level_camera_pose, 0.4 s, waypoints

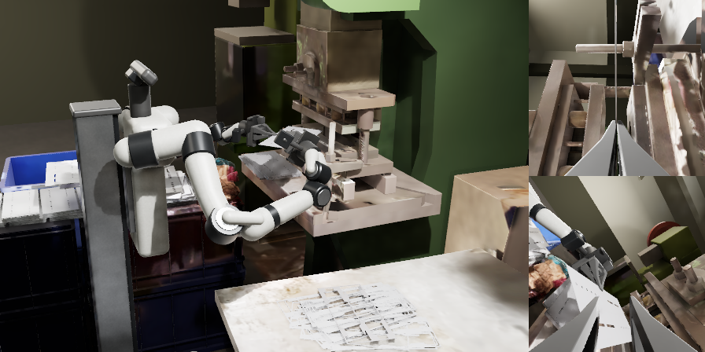R 68 511 1739, -51 -17 84, 51 -85 14, 23. L 31 574 1972, 80 1 -60, -3 100 -2, 1. Camera 915, 0 34 94, 100 0 0
R517628685449483584551415514023 L508643743580501440497600498001

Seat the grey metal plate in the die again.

R517628685449483584551415514024 L527648760599501484499600500000
